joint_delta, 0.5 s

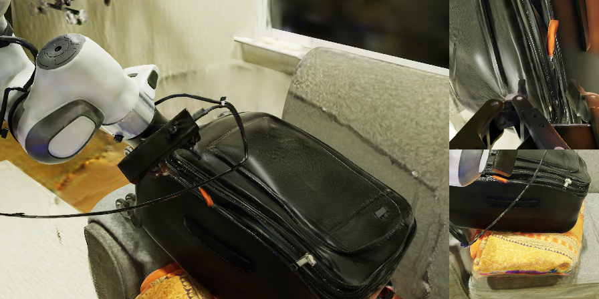R joints 16 15 -2 -142 23 197 -82, 612 92 444, 64 4 -77, -73 33 -60, 48. Camera 112 -534 907, 61 63 -48, 72 -69 0

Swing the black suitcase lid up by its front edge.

R609545437519533555405499
